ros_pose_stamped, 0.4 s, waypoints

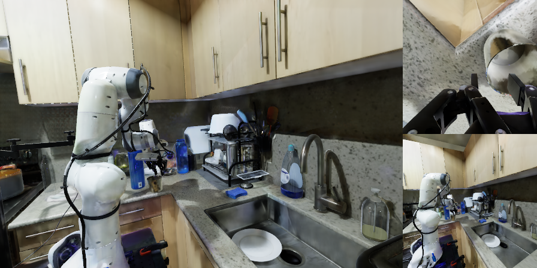R 319 497 273, 18 21 -96, -71 71 2, 38. Camera 36 -669 632, 45 89 -11, 89 -46 -6
pose: {position: {x: 0.3193, y: 0.4966, z: 0.2734}, orientation: {x: -0.378, y: 0.915, z: 0.061, w: 0.126}}
gripper: {position: 0.0379}

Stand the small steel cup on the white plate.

pose: {position: {x: 0.3292, y: 0.5044, z: 0.2312}, orientation: {x: -0.380, y: 0.915, z: 0.051, w: 0.122}}
gripper: {position: 0.0377}
